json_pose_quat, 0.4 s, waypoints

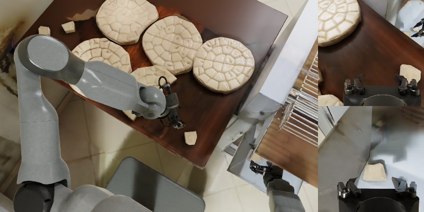R 550 -366 -275, 45 22 -87, 43 -90 0, 77. L 465 50 71, 34 -31 -89, -70 -72 -1, 69. Camera 133 -38 1217, 27 16 -95, 51 -86 0
{"right": {"position": [0.550, -0.366, -0.275], "rotation": [0.058, -0.943, -0.211, -0.251], "gripper": 0.077}, "left": {"position": [0.465, 0.050, 0.071], "rotation": [0.084, 0.900, -0.367, 0.222], "gripper": 0.069}}

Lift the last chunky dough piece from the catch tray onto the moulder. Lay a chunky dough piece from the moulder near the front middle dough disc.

{"right": {"position": [0.550, -0.365, -0.275], "rotation": [0.058, -0.943, -0.210, -0.251], "gripper": 0.078}, "left": {"position": [0.397, 0.001, 0.072], "rotation": [0.108, 0.867, -0.440, 0.207], "gripper": 0.070}}
